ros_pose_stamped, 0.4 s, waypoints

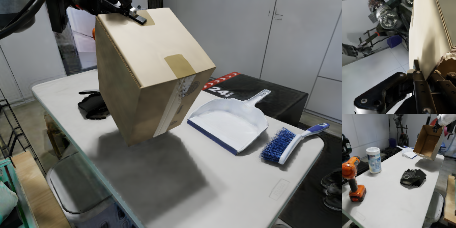R 441 -175 368, 44 -80 -40, 6 48 -88, 5. Camera 145 -598 437, 57 63 -53, 73 -68 -3
pose: {position: {x: 0.4408, y: -0.1746, z: 0.3685}, orientation: {x: -0.090, y: 0.833, z: -0.504, w: 0.211}}
gripper: {position: 0.0045}

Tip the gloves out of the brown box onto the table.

pose: {position: {x: 0.4439, y: -0.2197, z: 0.3659}, orientation: {x: -0.046, y: 0.885, z: -0.403, w: 0.231}}
gripper: {position: 0.0000}
